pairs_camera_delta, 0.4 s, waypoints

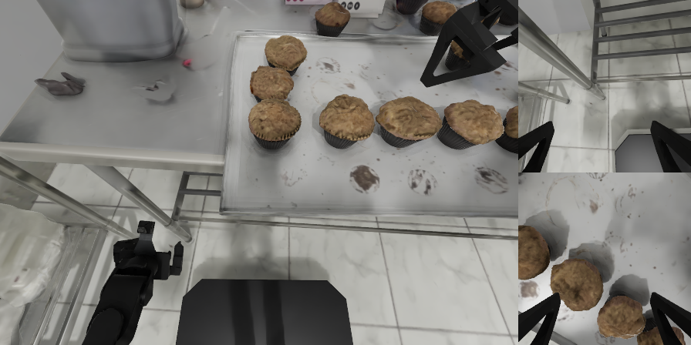R 254 -143 301, -15 29 95, 82 -50 28, 92. L -255 182 583, -9 -22 97, 99 12 12, 99. Base. Camera 298, 0 -50 -87

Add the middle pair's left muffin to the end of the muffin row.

R: position x=-146 y=-22 z=+17 rotation rx=-0.4 ry=+6.7 rz=+11.0 grip=-1 | L: position x=+0 y=+0 z=+0
